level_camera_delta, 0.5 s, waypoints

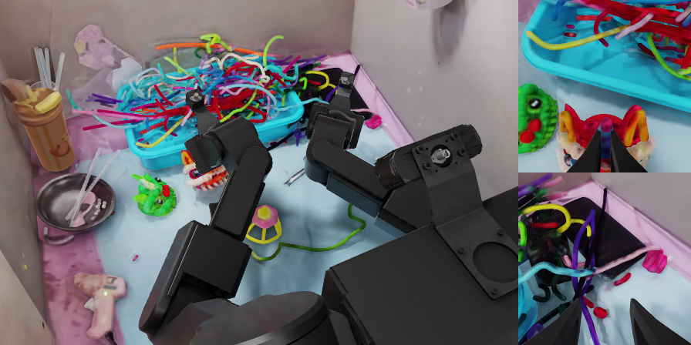R 164 856 844, 22 58 79, 95 6 -31, 40. L -104 830 733, -36 76 53, 82 -1 57, 7. Camera 929, 0 77 63, 100 0 0

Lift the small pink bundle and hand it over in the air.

R523517502495512502501 L511523511498500500493
